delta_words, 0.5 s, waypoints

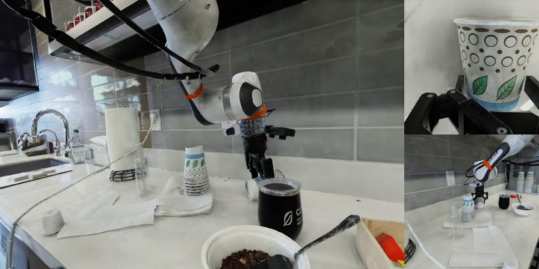R 171 229 601, 11 99 1, 16 -1 -99, 73. Camera 268, -1 9 100, 100 6 0

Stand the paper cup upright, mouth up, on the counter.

R right 6 down 13 away 5 tipright 1 open 1
